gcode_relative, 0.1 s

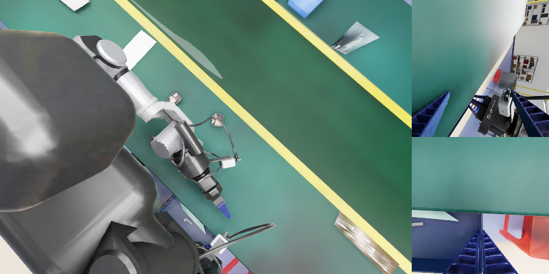R 2 -348 -54, 34 2 -94, 7 -100 0, 7. L 128 -279 54, -12 -88 -45, -7 -45 89, 101. Camera 140 -190 944, 12 12 -99, 70 -71 0

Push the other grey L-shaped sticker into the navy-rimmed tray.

T1 G91 G1 X0.0 Y0.0 Z0.0 A0.0 B0.0 C0.0 S0.0
T2 G91 G1 X-11.6 Y0.1 Z0.0 A0.0 B0.0 C0.0 S102.7
